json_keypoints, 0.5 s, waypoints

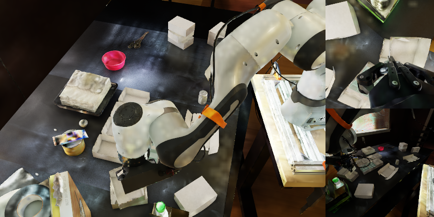R 654 322 100, -1 0 -100, 93 36 -1, 2. Camera 580 717 916, -1 -65 -76, -100 1 0
{"arm": {"points": [655.1, 322.4, 219.6, 643.7, 318.2, 99.7, 664.4, 326.2, 99.5]}}

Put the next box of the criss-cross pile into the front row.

{"arm": {"points": [607.4, 134.3, 219.2, 599.8, 127.2, 99.3, 614.4, 140.9, 99.2]}}
